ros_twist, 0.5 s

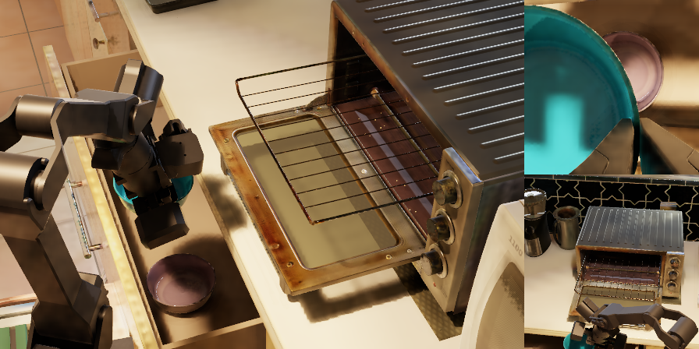R 139 246 56, 27 29 -92, 12 -96 -27, 2. Camera 73 -652 902, 17 73 -67, 97 -23 0

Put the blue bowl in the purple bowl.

twist: {linear: {x: -0.014, y: -0.004, z: -0.022}, angular: {x: 0.01, y: -0.01, z: 0.00}}
gripper: {position: 0.000}
